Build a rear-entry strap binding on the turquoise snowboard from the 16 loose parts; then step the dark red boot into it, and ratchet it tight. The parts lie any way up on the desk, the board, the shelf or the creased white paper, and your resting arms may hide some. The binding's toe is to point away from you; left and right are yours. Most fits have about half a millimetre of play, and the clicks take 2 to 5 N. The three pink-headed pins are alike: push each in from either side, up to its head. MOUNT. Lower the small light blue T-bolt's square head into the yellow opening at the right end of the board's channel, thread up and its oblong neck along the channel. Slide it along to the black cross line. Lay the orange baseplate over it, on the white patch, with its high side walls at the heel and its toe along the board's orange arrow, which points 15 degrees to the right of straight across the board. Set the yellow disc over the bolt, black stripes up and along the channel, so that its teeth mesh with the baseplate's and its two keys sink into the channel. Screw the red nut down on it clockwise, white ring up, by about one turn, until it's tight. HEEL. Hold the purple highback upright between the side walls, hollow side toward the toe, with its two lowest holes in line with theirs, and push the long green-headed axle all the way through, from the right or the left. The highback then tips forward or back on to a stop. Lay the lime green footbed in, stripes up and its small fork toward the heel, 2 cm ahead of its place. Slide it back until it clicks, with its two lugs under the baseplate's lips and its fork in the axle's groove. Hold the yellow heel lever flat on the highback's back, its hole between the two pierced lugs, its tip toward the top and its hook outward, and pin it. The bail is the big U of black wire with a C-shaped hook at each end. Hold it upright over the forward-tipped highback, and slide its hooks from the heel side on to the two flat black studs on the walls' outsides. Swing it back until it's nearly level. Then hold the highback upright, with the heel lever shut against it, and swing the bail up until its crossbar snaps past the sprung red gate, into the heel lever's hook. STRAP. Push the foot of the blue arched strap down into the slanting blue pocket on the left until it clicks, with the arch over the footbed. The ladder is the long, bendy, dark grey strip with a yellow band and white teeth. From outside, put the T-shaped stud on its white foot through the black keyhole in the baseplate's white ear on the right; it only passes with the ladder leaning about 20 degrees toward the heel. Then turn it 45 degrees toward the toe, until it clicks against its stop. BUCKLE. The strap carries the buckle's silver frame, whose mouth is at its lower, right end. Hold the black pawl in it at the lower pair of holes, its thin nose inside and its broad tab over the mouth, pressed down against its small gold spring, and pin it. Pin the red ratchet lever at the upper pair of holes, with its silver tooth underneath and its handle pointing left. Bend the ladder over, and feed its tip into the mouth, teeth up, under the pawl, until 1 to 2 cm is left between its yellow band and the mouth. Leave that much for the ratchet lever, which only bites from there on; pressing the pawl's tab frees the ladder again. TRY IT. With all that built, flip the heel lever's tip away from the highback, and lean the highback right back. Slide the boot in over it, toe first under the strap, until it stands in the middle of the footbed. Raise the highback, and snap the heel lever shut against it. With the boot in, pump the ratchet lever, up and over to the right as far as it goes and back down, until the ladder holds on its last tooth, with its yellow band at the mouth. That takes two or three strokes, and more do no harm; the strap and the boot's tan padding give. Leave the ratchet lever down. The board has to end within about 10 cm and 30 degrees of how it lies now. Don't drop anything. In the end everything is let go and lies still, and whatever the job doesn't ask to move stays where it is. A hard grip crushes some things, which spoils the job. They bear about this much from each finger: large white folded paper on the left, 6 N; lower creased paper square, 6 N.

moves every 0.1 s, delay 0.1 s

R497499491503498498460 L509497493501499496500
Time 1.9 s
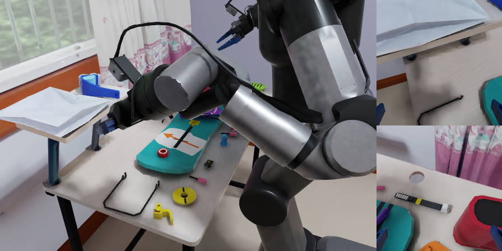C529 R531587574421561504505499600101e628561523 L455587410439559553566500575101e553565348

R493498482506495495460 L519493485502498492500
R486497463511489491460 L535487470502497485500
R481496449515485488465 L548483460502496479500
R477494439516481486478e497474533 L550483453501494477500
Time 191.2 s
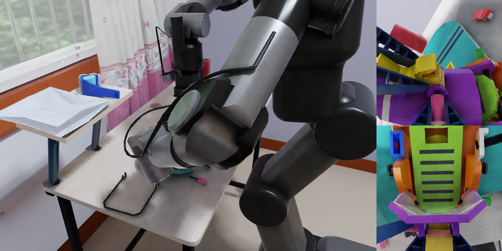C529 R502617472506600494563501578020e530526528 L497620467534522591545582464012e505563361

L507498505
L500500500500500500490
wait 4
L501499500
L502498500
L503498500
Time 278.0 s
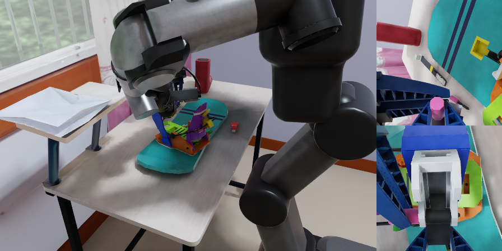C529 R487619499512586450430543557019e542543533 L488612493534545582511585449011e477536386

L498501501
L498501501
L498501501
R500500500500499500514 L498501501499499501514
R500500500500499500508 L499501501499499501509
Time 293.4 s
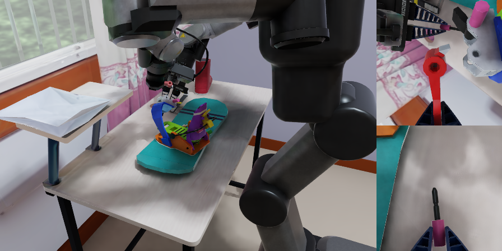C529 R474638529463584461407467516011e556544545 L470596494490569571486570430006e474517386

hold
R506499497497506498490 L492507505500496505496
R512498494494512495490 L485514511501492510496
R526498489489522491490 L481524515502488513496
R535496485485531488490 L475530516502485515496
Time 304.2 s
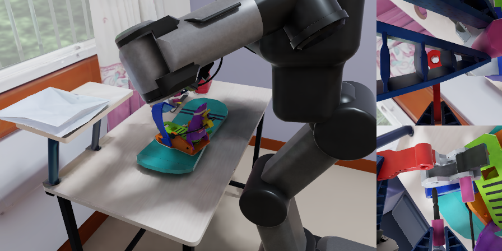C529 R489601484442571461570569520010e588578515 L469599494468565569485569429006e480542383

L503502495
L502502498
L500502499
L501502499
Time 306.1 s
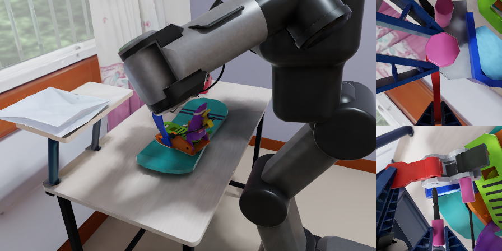C529 R489601484442571460570569520010e588578515 L469602490467565569484568429006e482545379

L498502498
L498502498
L498501498
Le503504499
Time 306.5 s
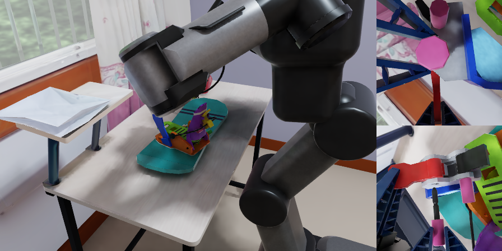C529 R489601484442571460570569520010e588578515 L469603489467564569484569429006e483545378

Le502504500
hold
hold
hold
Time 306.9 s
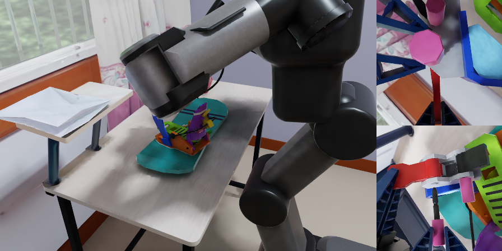C529 R489601484442571460570569520010e588578515 L469603489467564569484568429006e483546377

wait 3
R500502500502500501491 L500500500501499500496
R500503501503500503491 L500500499
R500503501
R499504503
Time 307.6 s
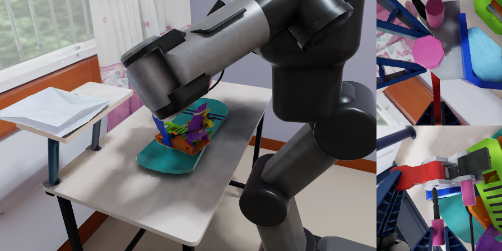C529 R489602484440571462568570522010e589578514 L469603489467564569485569429006e484547377

R497503503 Le505507498
R497502503 Le506508497
R497501503e499497507 L502501500
R497501504e499497508
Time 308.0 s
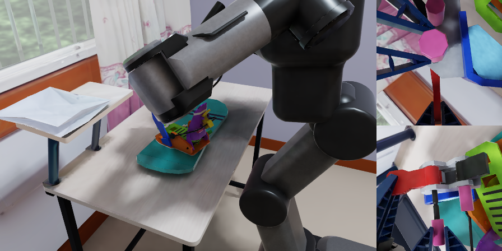C529 R488603485440570462568570522010e589578515 L469603488466564569485569429006e485548376

R497502503
R498501502
R498501502
R497501503
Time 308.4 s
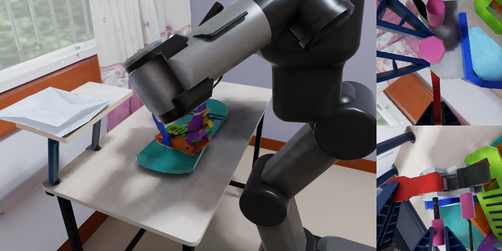C529 R487603486440571462568570522010e588577517 L469603488467564569485569429006e485549376

R496502503 Le505507498
R496502503 Le506508498
R497501503
R497502503
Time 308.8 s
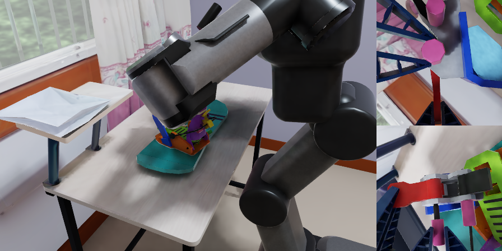C529 R486604487440571462568570522010e588577517 L469603488466564569485569429006e486550376

R496502504
R496502503
R497501503 L500500500500500500509
R497501503
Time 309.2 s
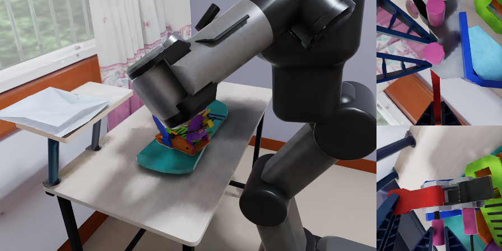C529 R484605488440571462568570522010e587577517 L469603488466564569485569429006e486550376

R496502503 Le505507499
R496502503 Le505507499
R497501503
R497501503
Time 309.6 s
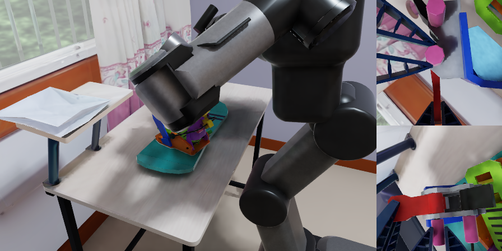C529 R483606489440571462568570522010e586577518 L469603489466564569485569429006e487552376

R498501503
R499500502
R499500502
R499501502
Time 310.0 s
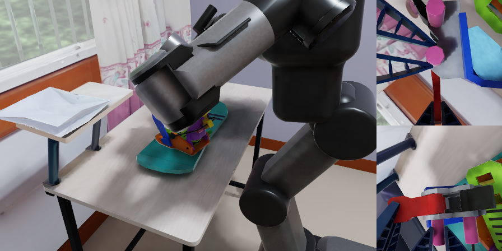C529 R483606490440570462568570522010e585577518 L469603488466564569485569429006e487552376

R499500502
R499500502
R499501502
R499501503
R499500502
R500500502501501500514 L500500500500500500514
R500500502501501500509 L500500500500500500509
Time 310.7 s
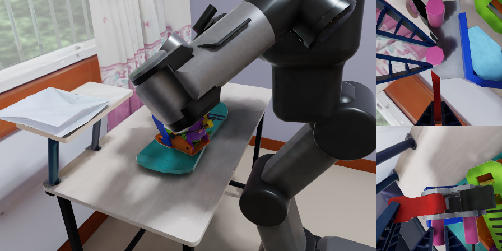C529 R483606490440570462568570522010e585577518 L469603488466564569485569429006e487552375

R500499500500500500505
hold
hold
hold
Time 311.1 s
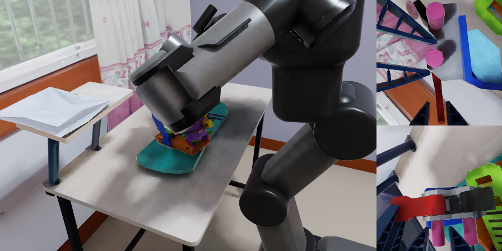C529 R483606490440571463568570522019e585577518 L469603489467564569485569429015e488552375

hold
R503497502 L502497496
R506493503 L504493492
R511489508502499500500 L507488483500502499500
R514487512504498500500 L510484477499504497500
R512492521512493501511 L513487470495512491500
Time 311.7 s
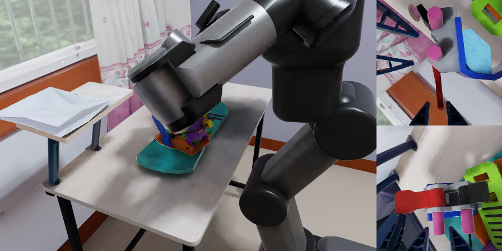C529 R486602492440571463568569525019e586576521 L472600484469565570484569429015e487547371

R511499528520488502511 L515489467493520486500
R507506534528481501506 L509495468492519487500
R503506521518487500500 L503495477495514490500
R501508523520486500500 L501497478495512490500
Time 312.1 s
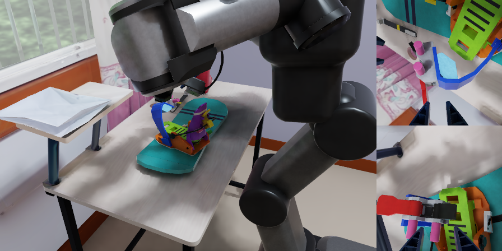C529 R490602503445580474559559555029e586570530 L480597472500574568477566428015e482527362

R502508516515489499500 L501496481496511491500e502490495
R502509523519485497500 L504496484497511491500e503503495
R503514534529475496500 L504496486498509490500
R503515542533472494500 L501499492499504494500
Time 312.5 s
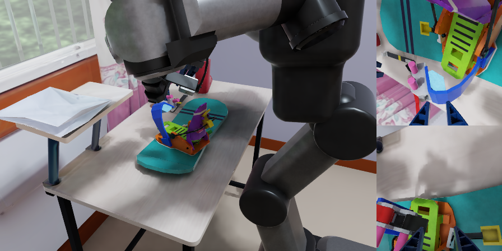C529 R491605510451585484548542577029e584566536 L482596465520576562472565429015e482521360

R504515540531472491500
R503514540529471489500
R503514540528470487500
R503514541527470484500
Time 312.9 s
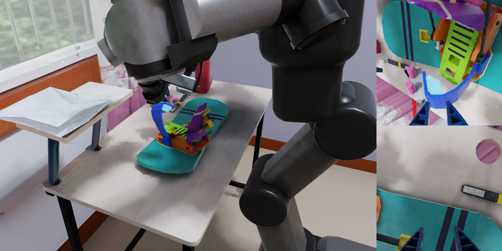C529 R493612529466593510504491600029e575556545 L482596463526576560473565429015e482522360

R503515541526471482500
R502514542524471481500
R504514541522471478500e476481502
R504513542520471476500e474483498
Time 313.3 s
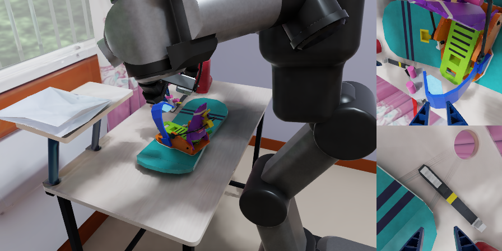C529 R495619546483593532454464581029e566549546 L482596463526576560473566430015e482522360

R503512541519471475500
R502513537516474474500
R502513535514476474500
R501508526510483481500
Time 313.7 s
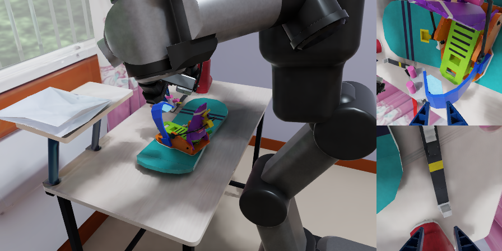C529 R497624563500586551414474543029e556545544 L482596463526575560473566430015e482522360

R501505518507490487500
R500503508503495494500
R500501502
hold
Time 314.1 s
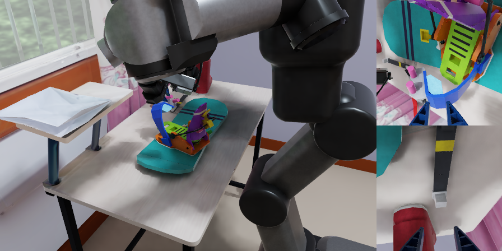C529 R497626569506581558406486530029e551544541 L482596463526575560473566430015e482522360

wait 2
R500508506
R500515512
R503525519
R504531523501501498500
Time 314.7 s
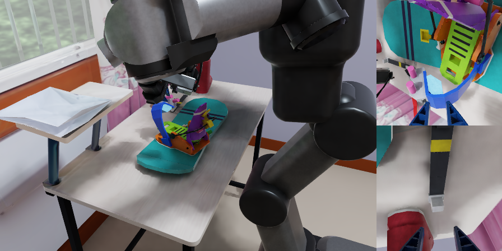C529 R496630573505581558405485529029e550546540 L482596463526575560473566430015e482522360

R505529521
R504524515
R503516510
R503510506
